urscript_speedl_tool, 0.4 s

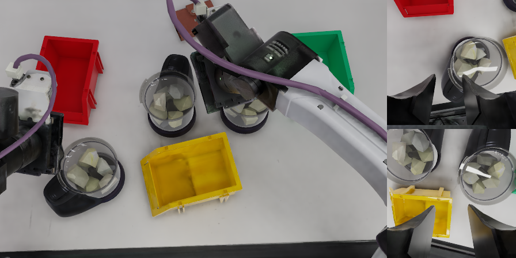R 52 683 327, -18 88 45, 94 2 33, 50. L -251 693 230, 10 81 58, 99 0 -17, 40. Camera 868, 0 93 36, 100 0 0

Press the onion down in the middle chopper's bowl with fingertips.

speedl(in_tool([-0.003, 0.003, 0.001, 0.00, -0.02, -0.01]), a=5) # right
rq_move(106) # right
speedl(in_tool([0.000, 0.000, 0.000, 0.00, 0.00, 0.00]), a=5) # left
rq_move(135) # left
